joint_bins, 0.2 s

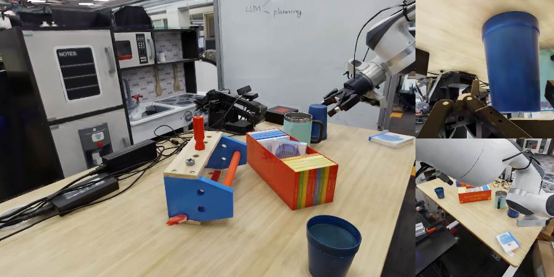R joints -83 69 44 -86 14 133 -113, 576 -398 94, 57 55 -62, -68 73 2, 77. Camera 302 567 360, 61 -70 -36, -76 -64 -5

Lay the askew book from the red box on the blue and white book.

121 101 135 99 131 141 144 225
